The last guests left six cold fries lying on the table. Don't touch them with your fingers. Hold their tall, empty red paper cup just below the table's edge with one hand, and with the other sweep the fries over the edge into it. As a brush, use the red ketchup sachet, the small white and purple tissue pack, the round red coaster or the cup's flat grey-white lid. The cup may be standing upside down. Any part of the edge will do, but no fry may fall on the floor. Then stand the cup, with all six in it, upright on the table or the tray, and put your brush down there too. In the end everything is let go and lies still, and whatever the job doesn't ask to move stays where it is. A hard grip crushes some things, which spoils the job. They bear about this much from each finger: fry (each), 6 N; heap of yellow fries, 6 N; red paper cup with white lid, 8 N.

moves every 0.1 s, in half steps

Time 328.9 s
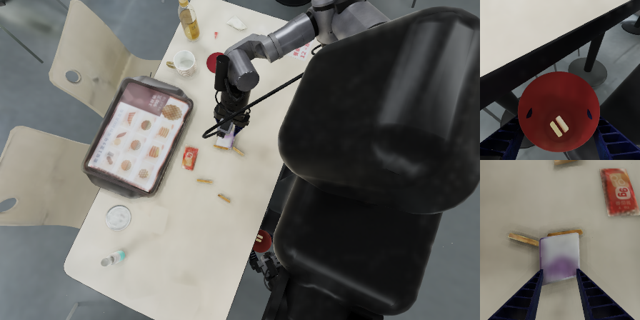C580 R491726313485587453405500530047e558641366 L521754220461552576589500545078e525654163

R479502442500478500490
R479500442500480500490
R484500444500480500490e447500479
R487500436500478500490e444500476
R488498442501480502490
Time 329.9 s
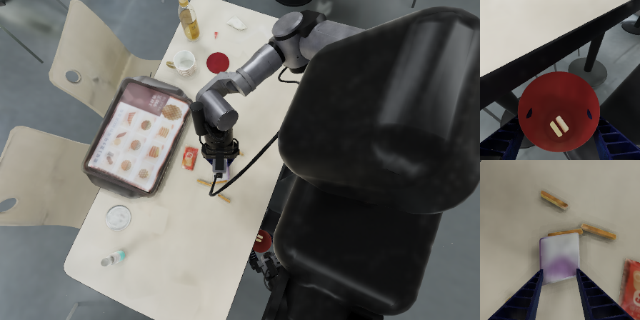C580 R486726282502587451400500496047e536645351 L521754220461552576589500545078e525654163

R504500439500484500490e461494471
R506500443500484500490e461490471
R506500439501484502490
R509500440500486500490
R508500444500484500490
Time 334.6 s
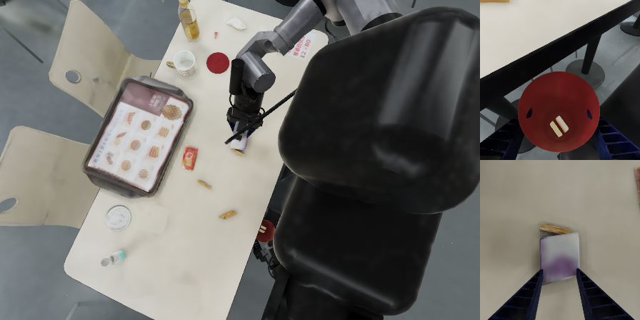C580 R503727311490587452402500521047e558629373 L525754229461552576589500545078e526655165

R487498431500466500490
R487500431500468500490
R494502431500470500490
R497502449500478500490
R501500447500482500490
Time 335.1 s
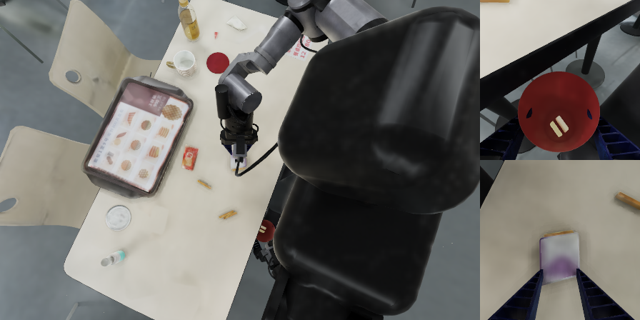C580 R501726295502587451400500497047e546634366 L525754229461552576589500545078e526655165

R508502438502482499490
R506500439500484500490
R509500441500488500490
R514502437500490500490e463506470
R516500441500490500490e466504473
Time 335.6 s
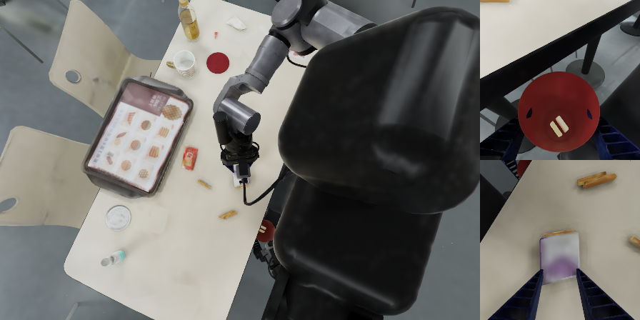C580 R504727278508587452401500484047e536638358 L525754229461552576589500545078e526655165

R515500443500490500490
R520500435500492500490
R518500442500492500490
R523498442498494501490
R522500445500496500490
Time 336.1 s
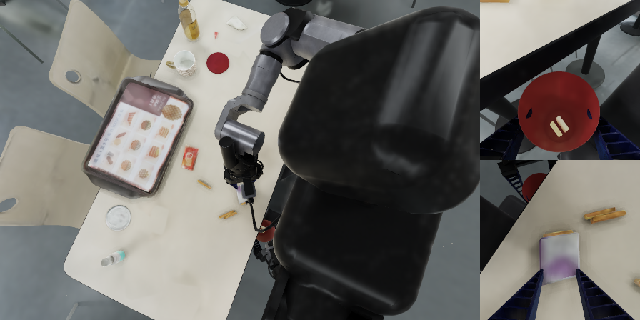C580 R508726264510588453402500478047e531642350 L525754229461552576589500545078e526655165

R526500445
R514502468
R513500475
R515502474
R518500470
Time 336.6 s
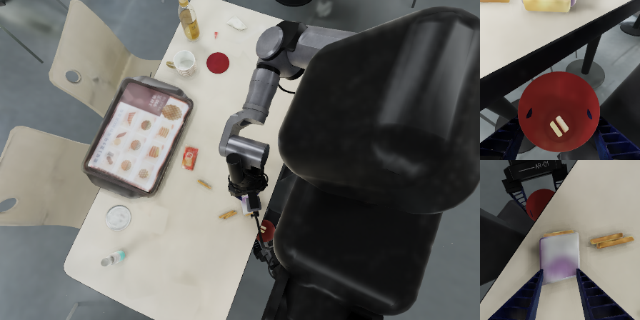C580 R511726255511588453403500477047e528645344 L525754229461552576589500545078e526655165

R515500478
R512500482
R511500484
R509500485
R509500485
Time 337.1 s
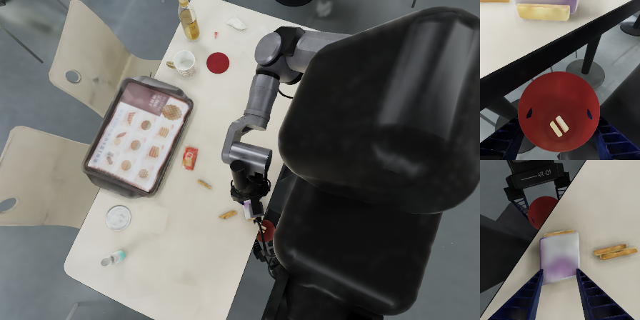C580 R513726251511587453403500477047e528646341 L525754229461552576589500545078e526655165

R510502487
R510502487
R508500492
R505500496
hold
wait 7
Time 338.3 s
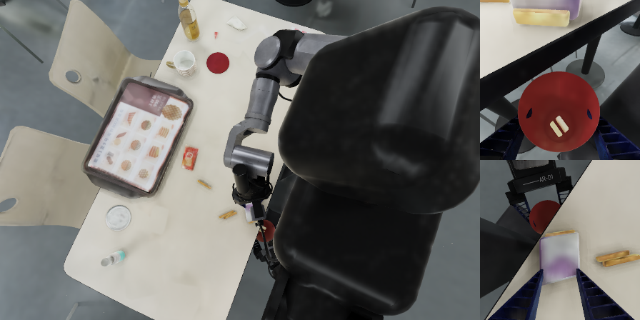C580 R514726249511587453403500477047e528647340 L525754229461552576589500545078e526655165

L494500485
L489500470
R504500485 L492498477
R511500471 L496498495
R513500466
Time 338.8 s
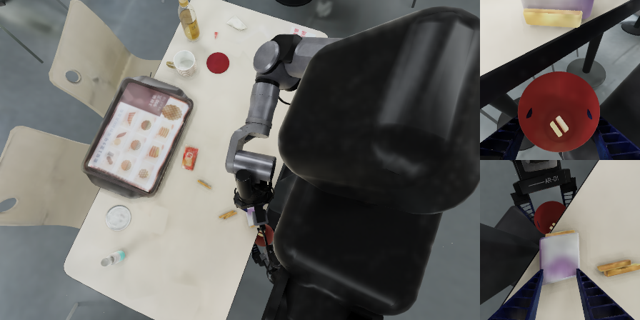C580 R516726245511587453403500477047e527648337 L523754225461552576589500546078e526654164

R512502467
R512502467
R512504468
R512504468
R513502466
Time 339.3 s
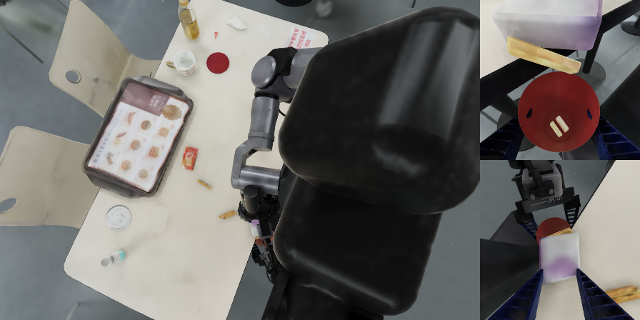C580 R520726236511587453403500477047e526651330 L523754225461552576589500546078e526654164

R497486484
R486474502
R478472510
R481484512501506502490
R480492515501512502490
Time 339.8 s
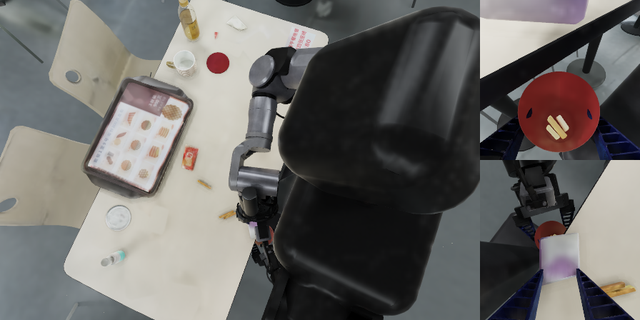C580 R517722236510588453402500480047e525650330 L523754225461552576589500545078e526654164

R484496514500512500490
R489496509500510500490
R489496509498508501490
R491496508498508501490
R489496509500510500490
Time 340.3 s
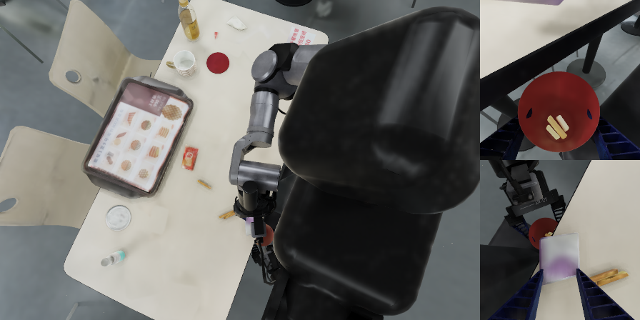C580 R514721238506587452401500488047e526650333 L523754225461552576589500545078e526654164

R491496508500508500490
R492498506
R497500503
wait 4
R483496516500516500490
R469494529500532500490
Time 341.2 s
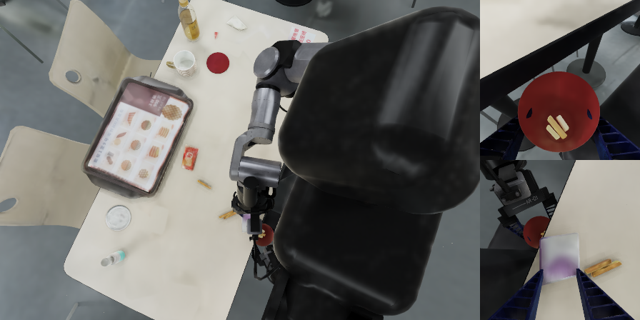C580 R512720241502587451400500496047e528650334 L523754225461552576589500545078e526654164

R471496534500538500490 L505500511
R476496530500538500490 L510500522
R478498529500536500490 L513502529
R476498530500536500490 L513502529
R477500532499536498490 L507502516
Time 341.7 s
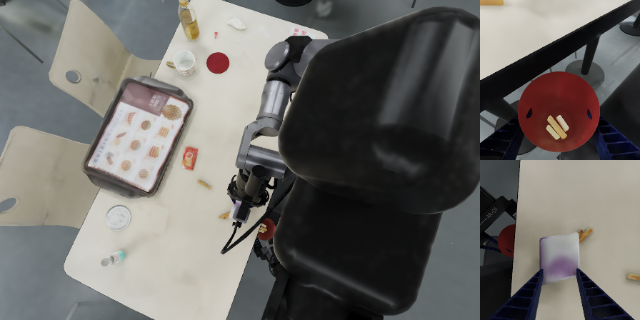C580 R504720250483588455406500534047e536653340 L525754231461552576589500545078e527656165

R477498532498536501490 L502500505
R475500533500538500490
R477500532499538498490
R472500532500538500490 L501504497
R473500534500536500490 L501504497
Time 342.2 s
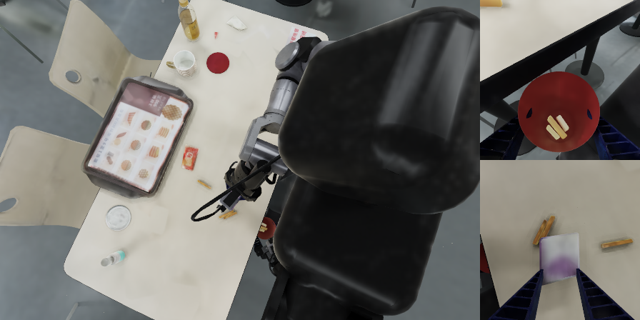C580 R497720258469588462422500563047e542656341 L525754232461552576589500545078e527656165

R474498531500536500490
R471498534500538500490
R470500531498536501490
R471500533498536501490e522518481
R471502534499538498490e519518479
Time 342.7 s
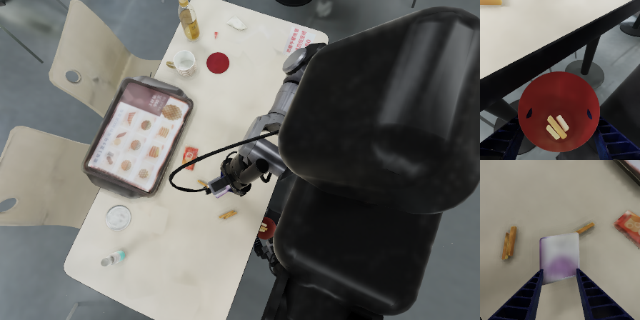C580 R489719268457587476451500587047e548660339 L525754231461552576589500545078e527656165

R470502535499538498490
R468500536502538499490
R470502535502538499490
R469502533500538500490
R468504538500538500490
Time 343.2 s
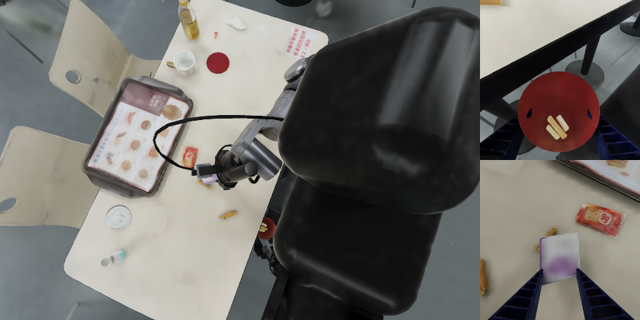C580 R480719278451587493485500599047e549663333 L525754231461552576589500545078e527656165

R470506535500538500490
R470508535499538498490
R483524521499520498490e489498494
R495540509e494496507
R502534504
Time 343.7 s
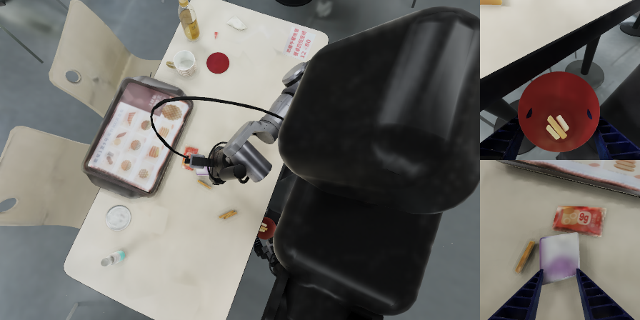C580 R475724283451587502505501600047e548663331 L525754231461552576589500545078e527656165

R501522502
R497510477
R496506456
R491500454500484500490
R489502470502470499490e466480517
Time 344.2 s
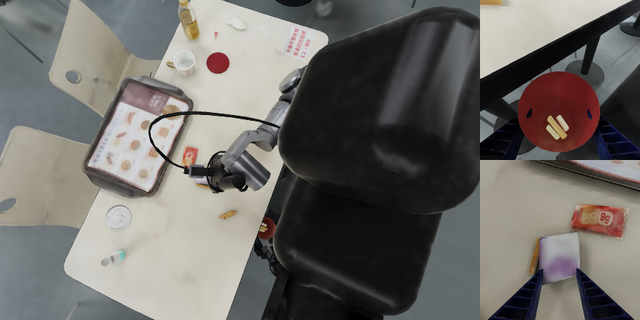C580 R474726275452588498498501600047e545663327 L525754231461552576589500545078e527656165

R490500476503466501490e464476529
R490500476503462501490
R493500475500462500490
R492500477501464502490
R498500475501466502490
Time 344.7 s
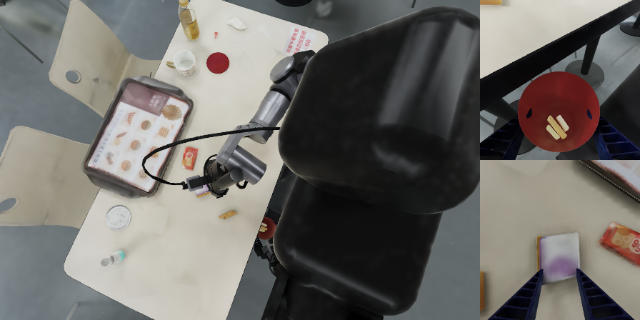C580 R473726269454587483467501594047e539659332 L525754231461552576589500545078e527656165

R500502474502466499490
R501502473502464499490
R503500472501464502490
R508500473501464502490
R511502471500464500490
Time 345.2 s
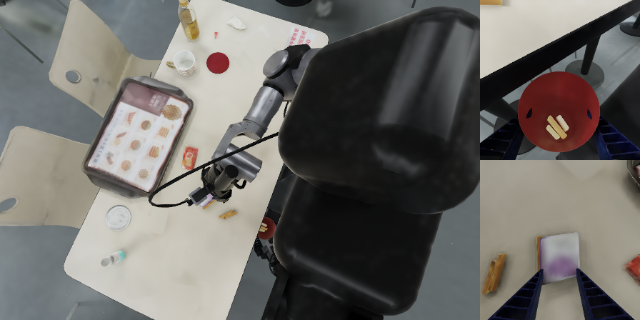C580 R475726259463587468435501576047e533655334 L525754231461552576589500545078e527656165

R514502472502464499490
R518502472503466501490
R534500463501468502490
R551500456500470500490e489492496
R537498469500482500490
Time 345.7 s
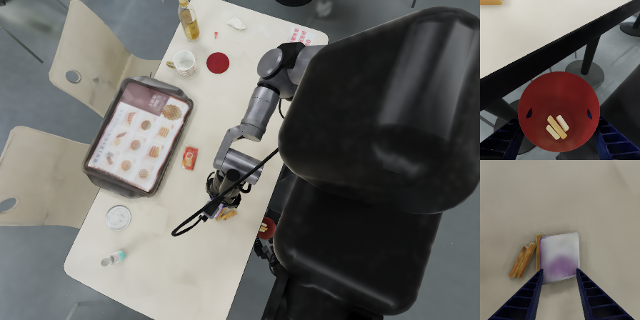C580 R484727251474588459416500555047e530652334 L525754231461552576589500545078e527656165

R536498473500490500490
R552498469500490500490
R555500467497490499490
R550500474500488500490
R546500476500488500490
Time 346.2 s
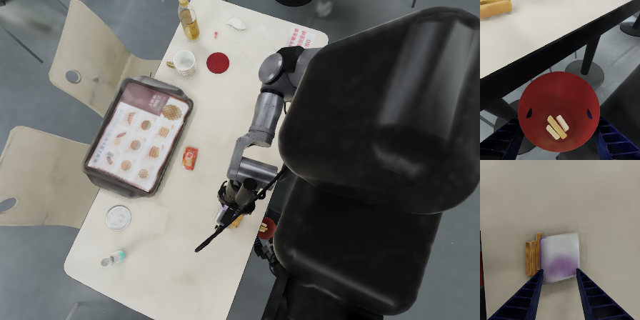C580 R494727245477588458412500548047e531654333 L525754231461552576589500545078e527656165

R542498475500490500490
R532500484500492500490
R521500489
R516500491500492500490
R518500490500488500490
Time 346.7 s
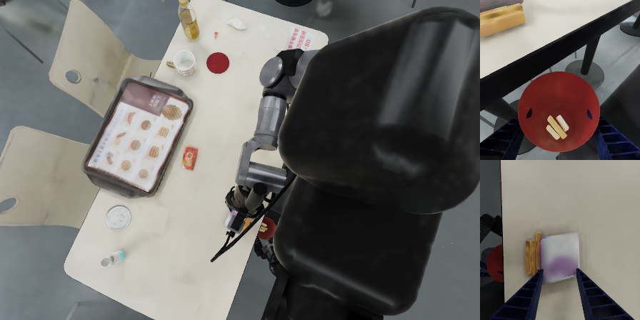C580 R502727241480588456409500541047e532655331 L525754231461552576589500545078e527656165

R516498491500488500490
R512498493500490500490
R512500493500490500490
R512500493498490501490
R510498493498490501490
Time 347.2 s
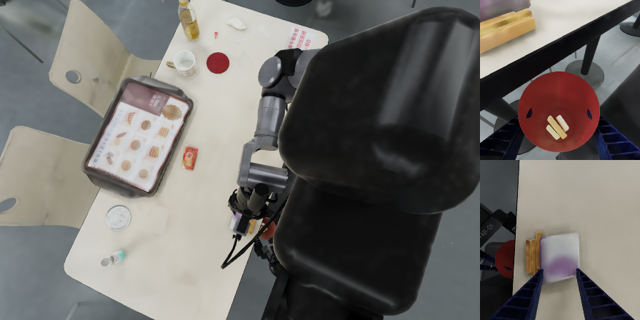C580 R505727239484587454405500532047e531654331 L525754231461552576589500545078e527656165

R509500496500492500490
R504500498
hold
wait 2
R514500492500484500490
R529500485500470500490
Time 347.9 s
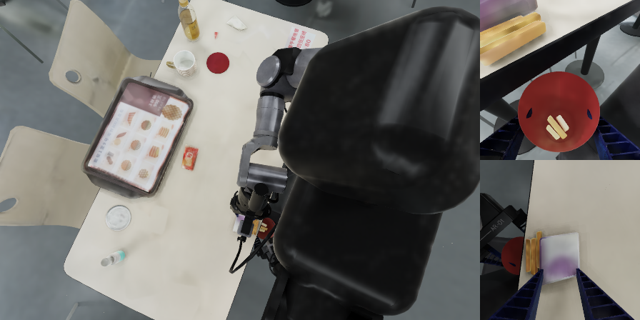C580 R508726238489587452402500522047e530653332 L525754231461552576589500545078e527656165

R532500488500476500490
R534500492500486500490
R538500492500492500490
R537500495
R515482500
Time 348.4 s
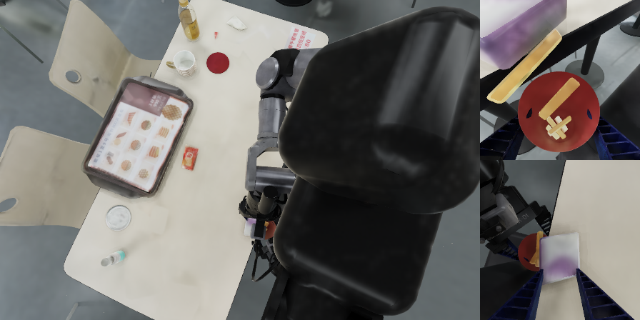C580 R516726236494587452401500512047e529653331 L525754231461552576589500545078e527656165

R490464507
R459452516
R448448521
R463468514
R486490504
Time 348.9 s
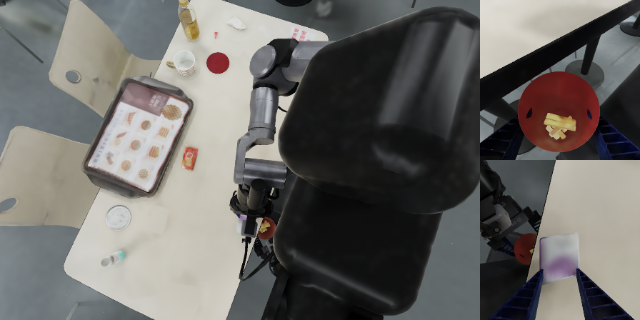C580 R509717239494587451401500513047e525647335 L525754231461552576589500545078e527656165

hold
hold
R505502531498498501490 L513500490
R511506561496498502490 L524500481
R517510573496498500490 L532502477
R514504542 L520502485
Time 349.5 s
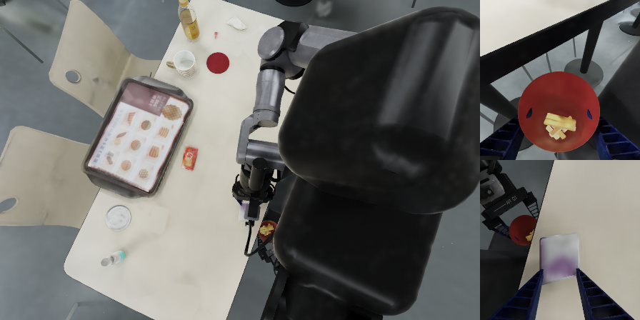C580 R511718250494586449401500511047e531645346 L529754228461552576589500546078e530656165

R512504543497498499490 L516484486
R516504556494496501490 L515468485
R516510572496496500490 L519462483
R513504545 L513472490
R511504545497498499490e536486537 L507458495
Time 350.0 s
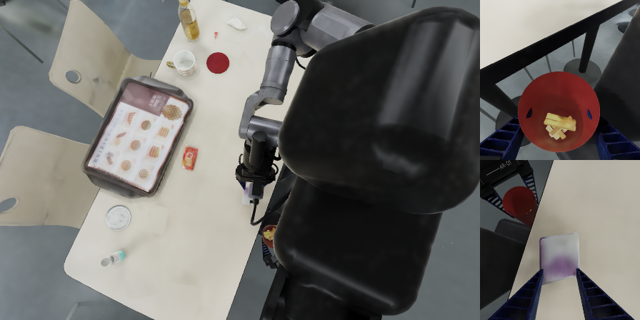C580 R514719264496584446400500507047e538639358 L533747224461552576589500545078e529651160

R516506556494496501490e547476547 L500436496
R513510571496498500490 L499428494
R511506545 L499452498
R504512524497500499490 L499452498
R503520516 L498436495
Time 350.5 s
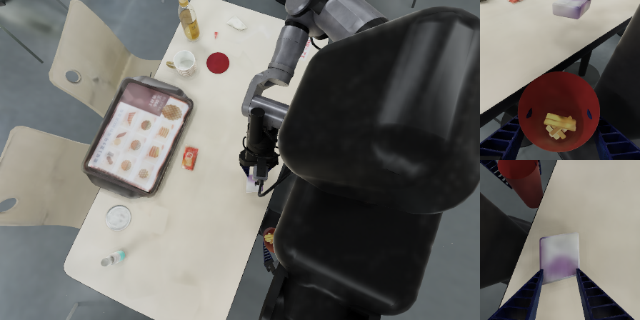C580 R516721275497582442400500504047e546634366 L532732223461552576589501545078e526640152

R501530523 L499428492
R504520514 L501452497
R501518508 L501452497
R502522504 L498436496
R503524501 L500426496
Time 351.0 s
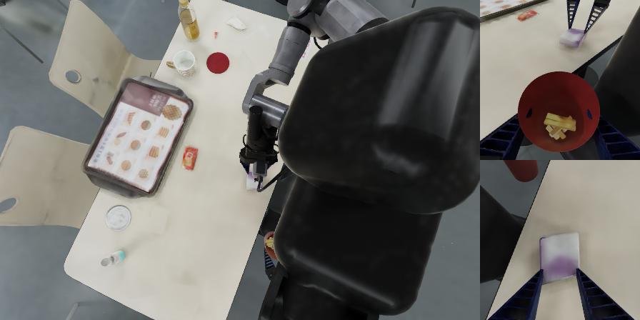C580 R517726277497582443400500505047e547635366 L532717221461552576589500545078e521629146

R502516499 L499450498
R500508500 L485456505
L467446510
L463446510
L450470520
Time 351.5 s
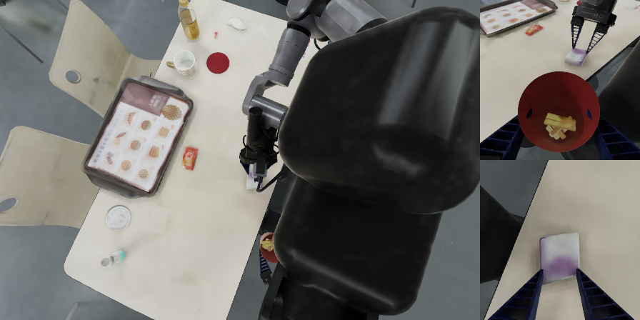C580 R517727277497582443400500505047e547636366 L526705223461553576589500545078e516618143

L438492527
L429496531
L452496521
L452496521
L445500524
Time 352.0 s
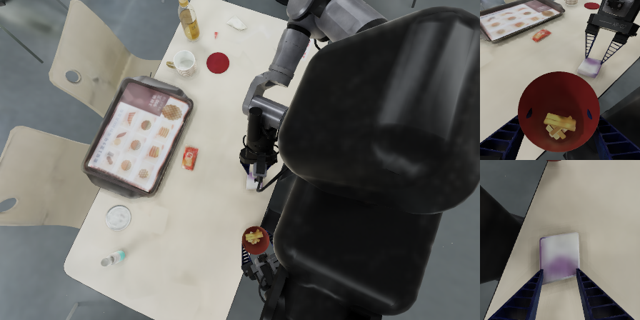C580 R517728277497582443400500505047e547636366 L512704228461553576589500546078e509616144

L440496526
L452496521
L465506515
L475514513
L480516509
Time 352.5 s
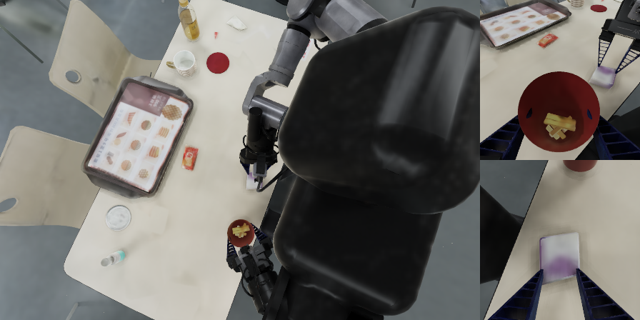C580 R517728277497582443400500505047e547636366 L502706233461552576589500546078e505616145

L484512507
L487510506
L491510504
L493506503
L495508502
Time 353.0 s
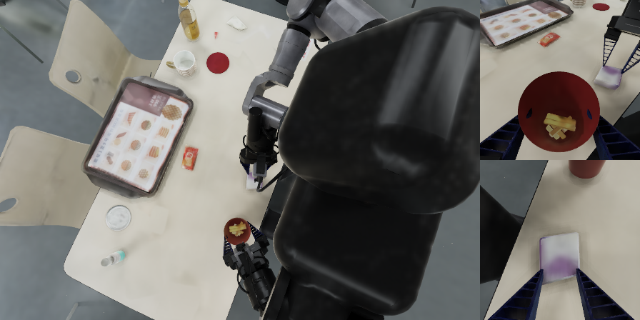C580 R517728277497582443400500505047e547636366 L500709234461552576589500546078e505618146

L496510502
L498508501
L500506500
L501504502
R500500500500500500534 L499502503500500500526
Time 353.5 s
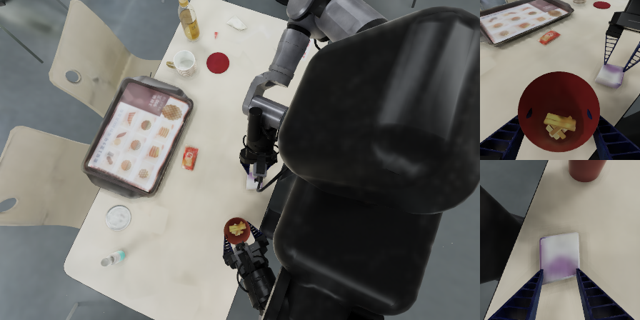C580 R517728277497582443400500505052e547636366 L500711234461552576589500546083e505619146

R500500500500500500534 L498500501500500500526
R500500500500500500522 L498500501500500500514
hold
hold
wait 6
R500456500 L515472474
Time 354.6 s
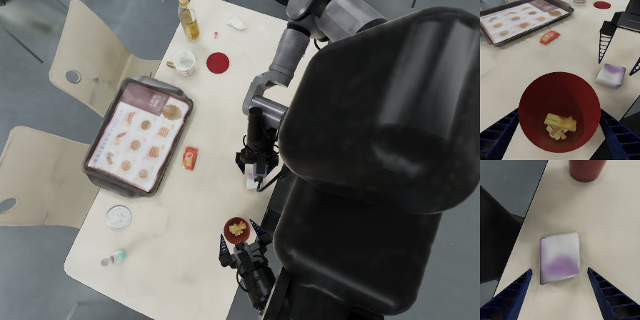C580 R517726277498582443400501505079e547635366 L500709233461552576589500546102e505618146

R500414500 L527444447
R495394498 L530426448
R497394497 L522416464
R497436497 L514432481
R497480499 L509458490
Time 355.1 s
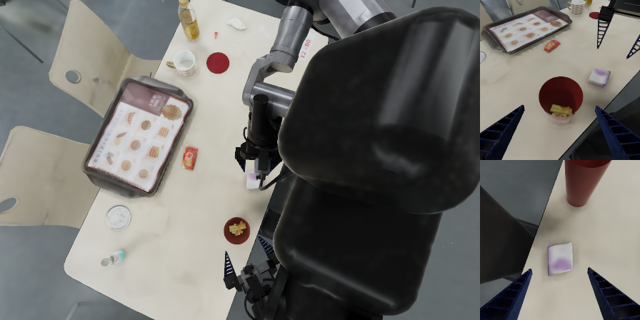C580 R517707277497582443400500505079e546625371 L504692224461552576589500545102e503600145

L505470496
L502476495
L503480497
L503484497
L503486497
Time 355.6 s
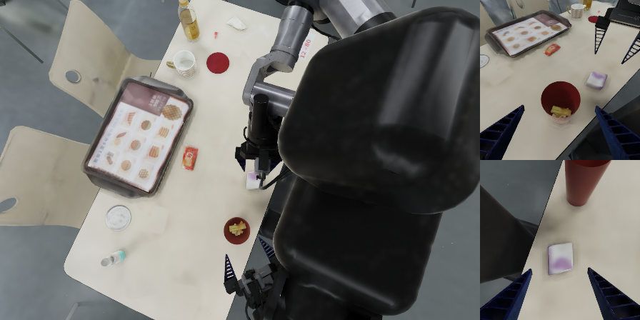C580 R517707277497582443400500505079e546625371 L505687223461552576589500545102e502594145

L503488497
L503488497
L501488497
L501490497
L502496499
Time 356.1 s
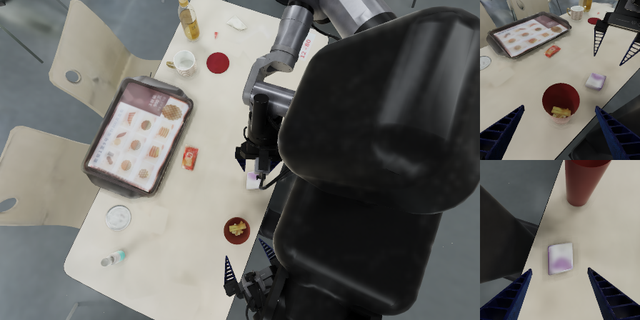C580 R517706277497582443400500505079e546625371 L505684222461552576589500546102e502591146

hold
hold
hold
hold
hold
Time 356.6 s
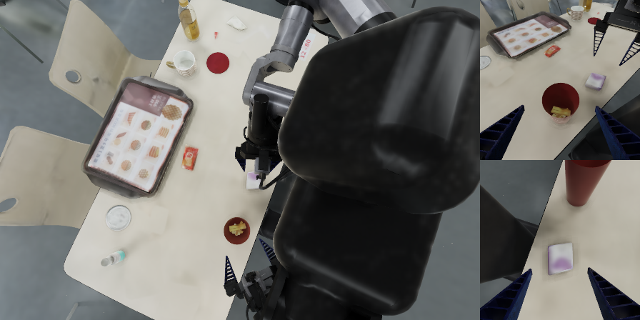C580 R517706277497582443400500505079e546625371 L505684222461552576589500546102e502591146

hold
hold
hold
hold
hold
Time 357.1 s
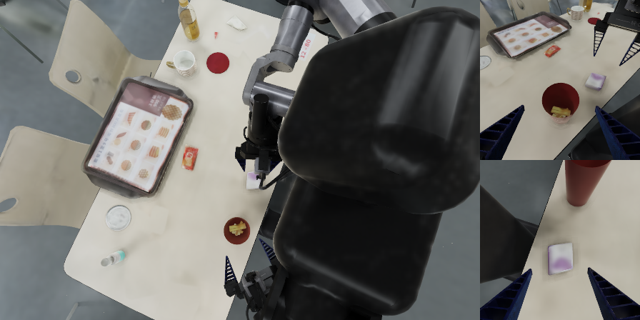C580 R517706277497582443400500505079e546625371 L505684222461552576589500546102e502591146

hold
hold
hold
hold
hold
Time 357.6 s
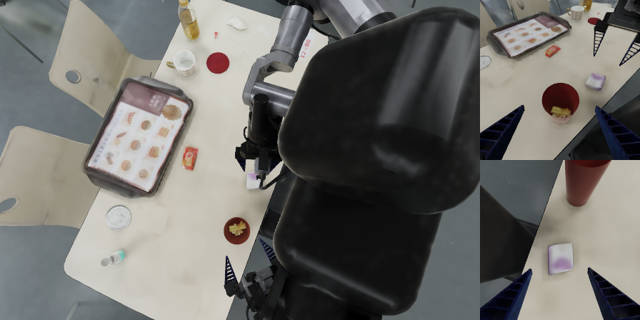C580 R517706277497582443400500505079e546625371 L505684222461552576589500546102e502591146

done
